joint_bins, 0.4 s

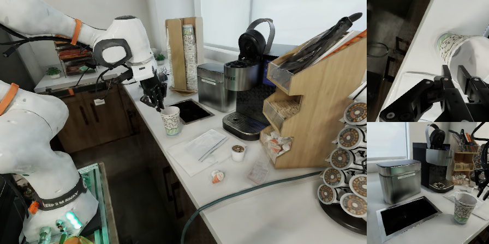R joints -24 -38 48 -156 40 135 58, 386 157 158, 19 8 -98, 89 41 21, 18. Camera 189 -540 487, 34 80 -49, 90 -44 -9

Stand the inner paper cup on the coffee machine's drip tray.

125 134 134 127 130 136 127 52
